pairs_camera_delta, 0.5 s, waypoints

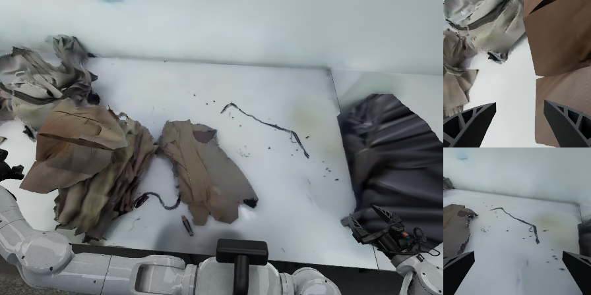R 472 222 880, -31 -60 73, 95 -26 19, 89. L -758 62 945, -30 -15 94, 88 34 33, 60. Camera 1141, 1 -57 -82

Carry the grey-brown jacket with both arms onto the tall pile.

L: position x=+117 y=-148 z=-63 rotation rx=+17.4 ry=+7.1 rz=+5.5
